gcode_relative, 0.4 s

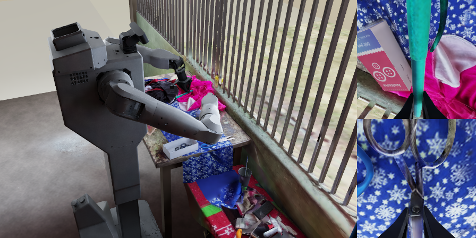R 561 52 211, -1 1 -100, 7 100 1, 17. L 537 319 347, 29 -16 -94, -34 91 -26, 10. Camera -240 -1430 1437, 31 76 -56, 93 -38 0

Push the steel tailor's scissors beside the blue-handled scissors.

T1 G91 G1 X-0.3 Y2.0 Z-8.2 A0.0 B0.0 C0.0 S0.0
T2 G91 G1 X0.0 Y0.0 Z0.0 A0.0 B0.0 C0.0 S0.0
